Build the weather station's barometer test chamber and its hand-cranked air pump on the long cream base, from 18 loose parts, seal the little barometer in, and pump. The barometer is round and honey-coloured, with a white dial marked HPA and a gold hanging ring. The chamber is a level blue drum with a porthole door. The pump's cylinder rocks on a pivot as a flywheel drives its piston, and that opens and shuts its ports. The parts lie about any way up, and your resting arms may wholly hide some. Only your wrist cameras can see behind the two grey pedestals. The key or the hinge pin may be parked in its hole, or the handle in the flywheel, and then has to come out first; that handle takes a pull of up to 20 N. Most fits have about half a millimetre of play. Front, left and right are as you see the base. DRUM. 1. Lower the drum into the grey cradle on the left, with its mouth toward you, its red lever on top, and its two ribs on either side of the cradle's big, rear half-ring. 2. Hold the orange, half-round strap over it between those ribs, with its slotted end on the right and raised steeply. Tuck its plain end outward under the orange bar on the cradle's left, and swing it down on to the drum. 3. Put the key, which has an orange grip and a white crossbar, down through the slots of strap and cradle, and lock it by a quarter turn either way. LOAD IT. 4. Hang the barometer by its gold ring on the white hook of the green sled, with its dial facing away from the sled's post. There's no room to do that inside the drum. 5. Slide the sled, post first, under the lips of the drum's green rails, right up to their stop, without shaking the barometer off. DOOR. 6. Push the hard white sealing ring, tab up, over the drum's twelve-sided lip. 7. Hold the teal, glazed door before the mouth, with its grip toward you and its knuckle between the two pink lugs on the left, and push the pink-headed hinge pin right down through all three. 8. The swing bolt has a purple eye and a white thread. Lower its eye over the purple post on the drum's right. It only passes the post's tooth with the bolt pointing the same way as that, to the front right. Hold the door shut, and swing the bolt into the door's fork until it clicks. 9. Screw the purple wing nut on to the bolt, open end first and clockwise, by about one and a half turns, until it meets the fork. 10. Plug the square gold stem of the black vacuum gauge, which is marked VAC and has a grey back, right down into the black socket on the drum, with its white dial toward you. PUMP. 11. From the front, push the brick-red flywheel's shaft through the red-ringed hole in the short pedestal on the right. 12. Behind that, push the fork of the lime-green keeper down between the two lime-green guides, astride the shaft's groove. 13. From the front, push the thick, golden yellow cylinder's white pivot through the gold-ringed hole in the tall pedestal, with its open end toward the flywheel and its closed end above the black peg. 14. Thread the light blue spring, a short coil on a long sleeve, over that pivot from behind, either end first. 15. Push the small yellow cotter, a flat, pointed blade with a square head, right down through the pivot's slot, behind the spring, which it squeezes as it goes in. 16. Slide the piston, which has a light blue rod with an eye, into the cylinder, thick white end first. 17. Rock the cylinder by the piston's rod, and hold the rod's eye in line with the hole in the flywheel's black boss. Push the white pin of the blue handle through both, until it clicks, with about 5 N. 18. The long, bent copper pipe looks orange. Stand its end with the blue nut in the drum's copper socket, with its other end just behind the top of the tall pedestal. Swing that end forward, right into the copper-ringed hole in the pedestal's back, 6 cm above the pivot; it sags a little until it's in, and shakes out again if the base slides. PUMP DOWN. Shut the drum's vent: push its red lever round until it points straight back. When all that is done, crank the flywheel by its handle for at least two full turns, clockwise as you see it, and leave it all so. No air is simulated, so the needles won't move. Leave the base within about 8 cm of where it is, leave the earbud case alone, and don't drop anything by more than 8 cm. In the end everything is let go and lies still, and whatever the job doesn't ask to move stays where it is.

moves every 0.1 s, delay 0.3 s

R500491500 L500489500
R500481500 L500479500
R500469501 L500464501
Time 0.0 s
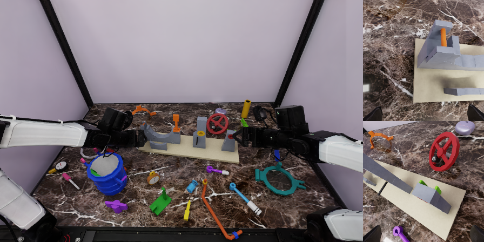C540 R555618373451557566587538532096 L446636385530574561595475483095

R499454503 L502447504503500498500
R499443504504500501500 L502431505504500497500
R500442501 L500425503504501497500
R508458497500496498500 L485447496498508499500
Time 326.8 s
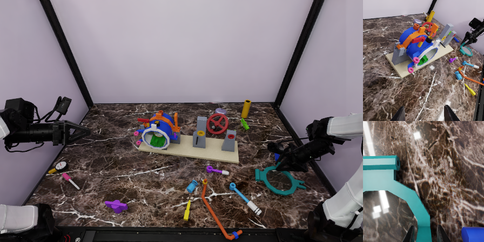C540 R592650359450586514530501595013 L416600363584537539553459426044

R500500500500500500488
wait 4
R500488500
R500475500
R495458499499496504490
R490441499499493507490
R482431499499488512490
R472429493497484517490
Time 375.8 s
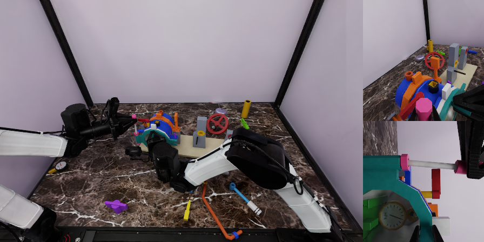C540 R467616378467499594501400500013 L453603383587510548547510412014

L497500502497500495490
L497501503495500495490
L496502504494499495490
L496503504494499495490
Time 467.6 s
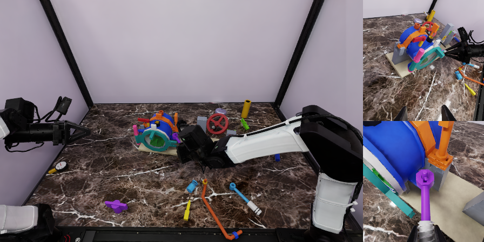C540 R495631373464557574590502543018 L416600363584538539554459426038

R497502498500510498490
R499502499500507499490
R500502499500504499490
R501502500
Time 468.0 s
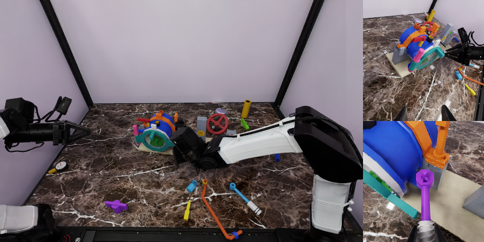C540 R494631372473557577595501532018 L416600363584538539554459426038

R501502500
R501502500
R501502500
R501502500
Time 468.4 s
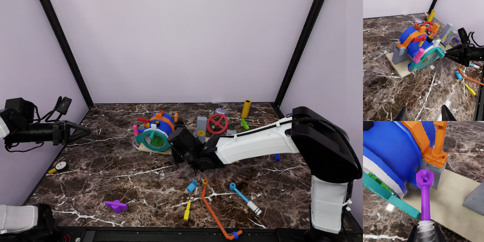C540 R494631372473557577595502531018 L416600363584538539554459426038

R501502500
R501502500
R502502500
R502501500
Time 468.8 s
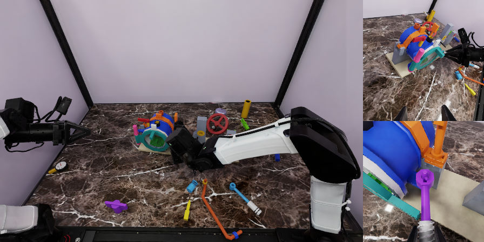C540 R494631372475557578595501530018 L416600363584538539554459426038

R501501500
R501501500 L509509492500501504500
R501501500 L519518484500503508500
R501501500 L523523480500503511500
L523530488502502513500
L517536502504499514500
L512539510504498513500
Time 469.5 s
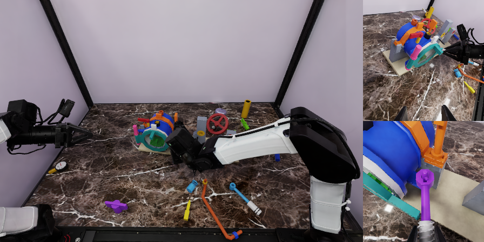C540 R494631372475557578595501530018 L421603358584541535552460424038

L512539518506496513500
L513536524509495512500
L510528523509495510500
L512528525510494508461
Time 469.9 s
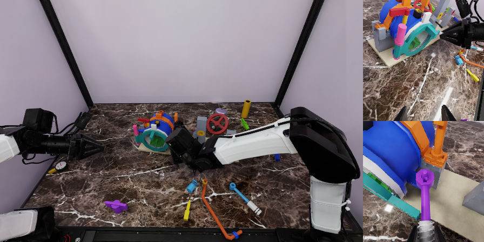C540 R494631372475557578595501530018 L428614355580550532552466422038

L514526528512493507461
L521528526513494505478
L524526525514493504500
L523517528516491501500
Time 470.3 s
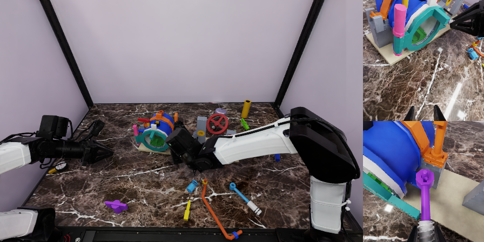C540 R494631372475557578595501530018 L433625358576555534554474420000

L525510529518490499500
L526505532518489496500
L528502534518489495500
L527499535517490493500
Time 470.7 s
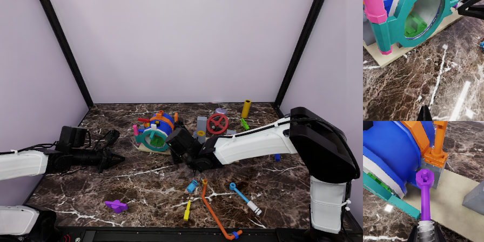C540 R494631372475557578595501530018 L442636360574556537555481419000

L524494535516490492500
L519491531515491492500
L514486526514492493500
L512484523513493493500
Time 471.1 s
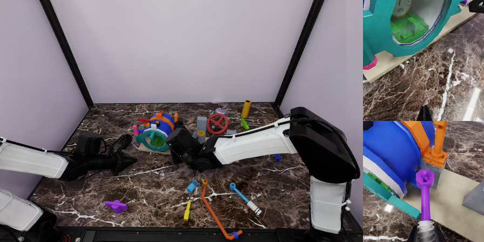C540 R494631372475557578595501530018 L451644365573553543558485420000

L511485521512494494500
L511488519510494494500
L510489517509495495500
L510486518509495495500
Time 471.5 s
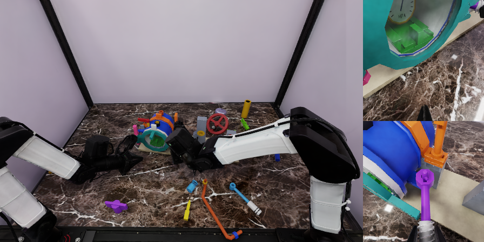C540 R494631372475557578595501530018 L455645368573548548560488421000

L510485518510495494500
L511485519510495494500
L510484518509496495500
L507481517509496495500
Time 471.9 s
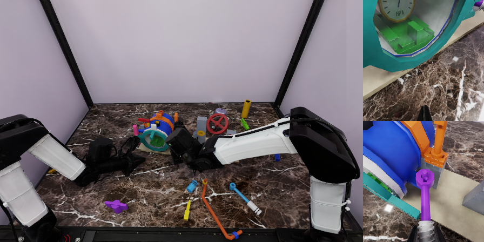C540 R494631372475557578595501530018 L457648369573547549561488422000

L506478517509496495500
L505480515508496496500
L504482514507496496500
L504483514507496496500
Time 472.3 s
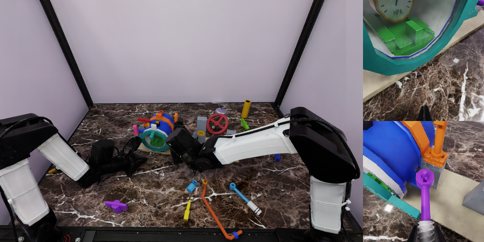C540 R494631372475557578595501530018 L458648370574545550561488422000

L503484512507497497500
L502489508505498498500
L501495504
hold
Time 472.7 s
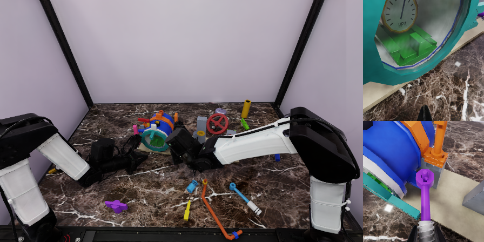C540 R494631372475557578595501530018 L459645373574541554563490423000

hold
L500502499
L500502499
L500502499
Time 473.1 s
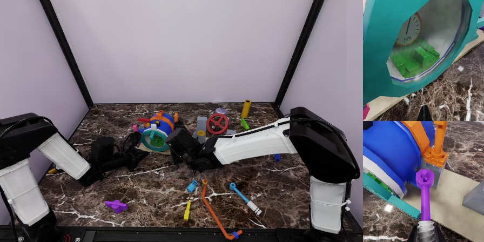C540 R494631372475557578595501530018 L459643374573539556563491423000

L500502499
L500502499
L500502499
L500502499
L500502499
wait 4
L500502503
L501503506498501500500
L501501511499501500500
L501498513500500500500
L500499509
L497501507500500500500
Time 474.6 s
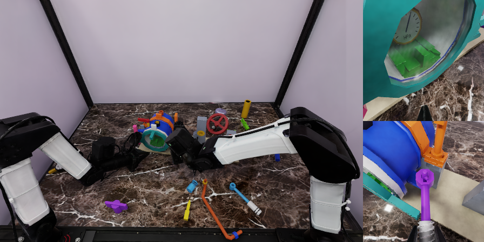C540 R494631372475557578595501530018 L461643376574538556563491423000

L495501507
L495500508500499501500
L495497509501499500500
L496497508502499500500
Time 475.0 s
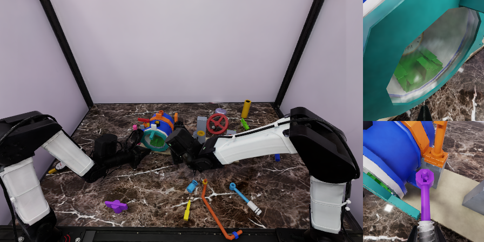C540 R494631372475557578595501530018 L461643377574538556563491423000

L495499508
L495498509
L495496510502498500500
L495496509
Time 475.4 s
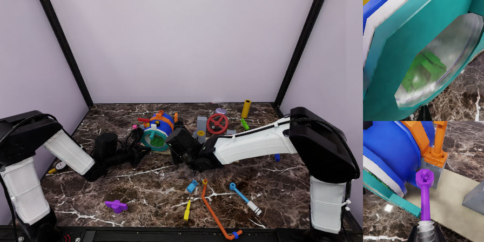C540 R494631372475557578595501530018 L461642379574537557563492423000

L495496509502498500500
L495496509502498500500
L494496509502498500500
L495496509502498500500
L495496509502498500500
L496496508503498500500
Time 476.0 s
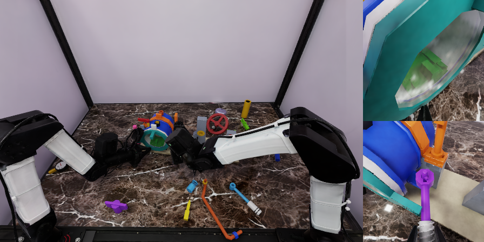C540 R494631372475557578595501530018 L461642379574537556563491423000

L496496508503498501500
L496496508503497501500
L496496507502497500500
L496496507502497500500
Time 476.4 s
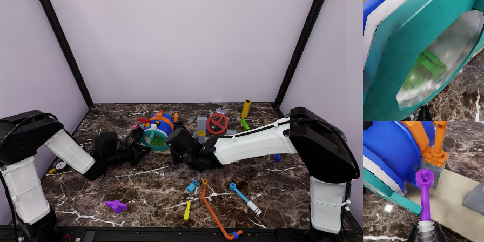C540 R494631372475557578595501530018 L461642379575537555562491422000

L496496507502496500500
L496496507502496500500
L496496507502496500500
L496496507502497500500
L496496507502497500500
L497496507502497500500
L497496507502497500500
L497496507502497500500
R502501500500502499490 L497496507502497500500
R503501500501505499490 L497496507502497500500
R502501500501507499490 L497496507502497500500
R501501500501508500490 L497496506502497500500
R501500500501509501490 L497496507502497500500
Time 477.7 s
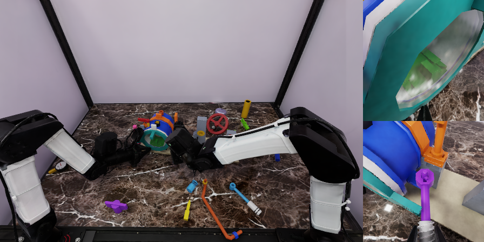C540 R494631372476558578596501529018 L461642379575537555561492422000

R501500500500509502490 L497496506502497500500
R501500500500509501490 L497496506502497500500
R502501500500509500490 L497496506502497500500
R502501500500510500490 L497496506502497500500
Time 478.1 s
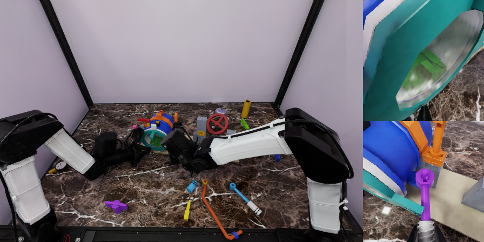C540 R493631371482557580597500522018 L461642379575537555561492422000

R502501500500510500490 L497496506502497500500
R501500500500510501490 L497496506502497500500
R502500500500510501490 L497496506502497500500
R502500500500510501490 L496496507502497500500
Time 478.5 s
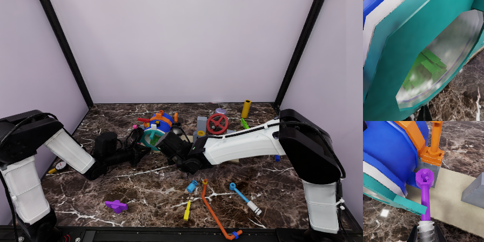C540 R491631371488557581599500515018 L461642379575537555561492422000

R502500500500509500490 L497496507502497500500
R502500500500509500490 L497496507502497500500
R502500500500509500490 L497496507502497500500
R502500500500510500490 L497496506502497500500
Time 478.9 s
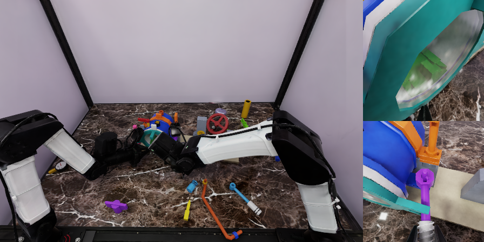C540 R490631371494557582600500508018 L461642379575537555561492422000

R502500500500510500490 L496496507502497500500
R502500500501511500490 L496496506501497500500
R502500500501511501490 L497496506501497500500
R502499500501510501490 L497496507502496500500
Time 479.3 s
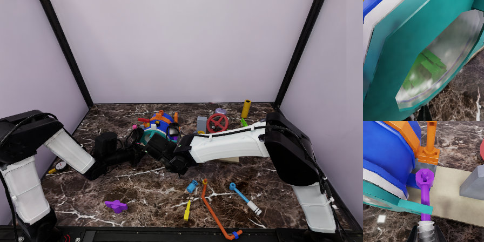C540 R489631371500558582600499500018 L461642379575537555561492422000

R502499500500510501490 L496496506501496500500
R502499500500510500490 L496496506501496500500
R502499500500510500490 L496496506501497500500
R500498500500509502490 L496496506502496500500
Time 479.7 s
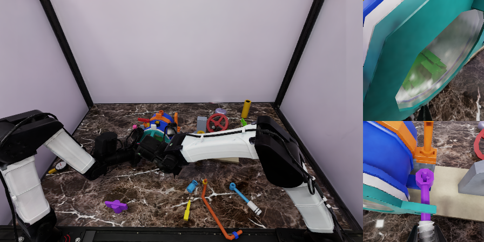C540 R488631371506557582600499493018 L461642379575537555561492422000

R499498501500508504490 L496496506501496500500
R497498501501507505490 L496496507501496500500
R495498501501506506490 L496496507502496500500
R493497501500504507490 L496496507502496500500
